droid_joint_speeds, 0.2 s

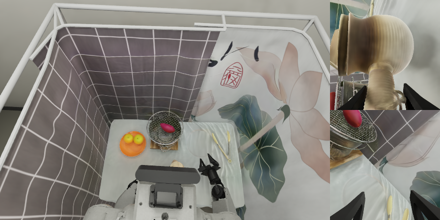R joints 45 -19 -6 131 26 0 13, 368 -236 248, 93 29 -23, 37 -66 65, 59. L joints -37 17 -15 -116 -83 -32 12, 286 15 106, 51 -77 -38, -36 21 -91, 47. Camera 46 9 1389, 49 1 -87, 5 -100 2

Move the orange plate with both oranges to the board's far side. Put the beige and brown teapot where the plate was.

[0.00, 0.00, 0.00, 0.00, 0.00, 0.00, 0.00, 0.33, 0.11, -0.04, -0.10, 0.05, 0.02, 0.18, 0.05, 0.76]
